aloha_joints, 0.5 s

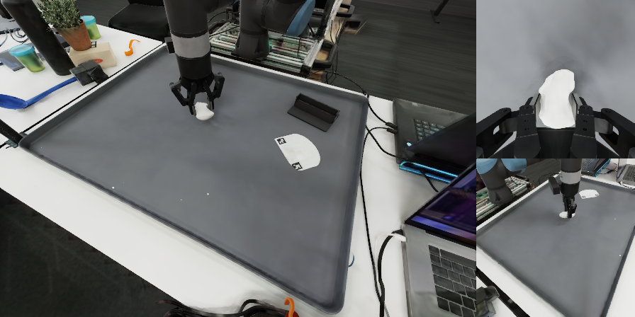R joints -191 -78 123 -135 -90 121, 478 42 53, 0 0 -100, -75 66 0, 38. Camera 836 313 412, -54 -24 -81, -42 91 2
[-3.334, -1.367, 2.155, -2.356, -1.572, 2.105, 0.45]

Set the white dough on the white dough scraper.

[-3.310, -1.400, 2.130, -2.298, -1.572, 2.108, 0.00]
